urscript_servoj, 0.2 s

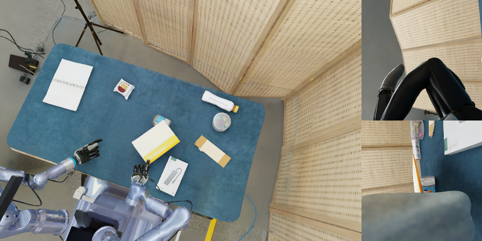R joints 48 -83 49 -120 51 69 75, 374 -140 111, 95 -22 -23, -21 11 -97, 7, tips -9 101 103, -29 110 135, -29 80 83, -46 75 78, -61 73 66. L joints -25 -83 -21 -121 25 48 -68, 374 128 149, 82 -42 38, 45 9 -89, 55, tips 16 86 125, 34 131 144, 31 75 86, 43 76 68, 56 77 54. Camera 321 -333 1385, 23 8 -97, 32 -95 0
servoj([0.8353, -1.4534, 0.8508, -2.0929, 0.8821, 1.2072, 1.3017]) # right
rq_move(237) # right
set_thumb([-0.009, 0.101, 0.103]) # right
set_index([-0.029, 0.110, 0.135]) # right
set_middle([-0.029, 0.080, 0.083]) # right
set_ring([-0.046, 0.075, 0.078]) # right
set_little([-0.061, 0.073, 0.066]) # right
servoj([-0.4339, -1.4491, -0.3629, -2.1153, 0.4420, 0.8421, -1.1943]) # left
rq_move(120) # left
set_thumb([0.016, 0.086, 0.125]) # left
set_index([0.034, 0.131, 0.144]) # left
set_middle([0.031, 0.075, 0.086]) # left
set_ring([0.043, 0.076, 0.068]) # left
set_little([0.056, 0.077, 0.054]) # left

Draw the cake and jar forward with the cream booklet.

rq_move(255) # right
set_thumb([-0.009, 0.101, 0.104]) # right
servoj([-0.4651, -1.5012, -0.4037, -2.1028, 0.3298, 0.8318, -1.2563]) # left
rq_move(124) # left
